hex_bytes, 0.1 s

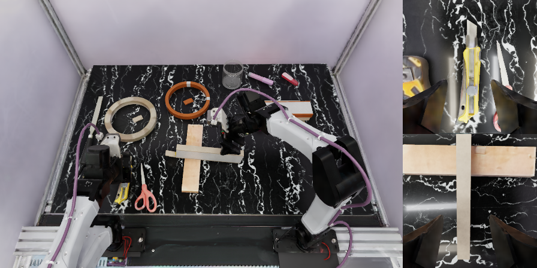R 57 833 470, -73 69 2, 3 0 100, 62. L -293 867 387, -1 72 69, 100 0 1, 62. Camera 949, -1 85 52, 100 2 0

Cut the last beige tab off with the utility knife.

7C97F386B8027F98044A47A87FF85280080080047E
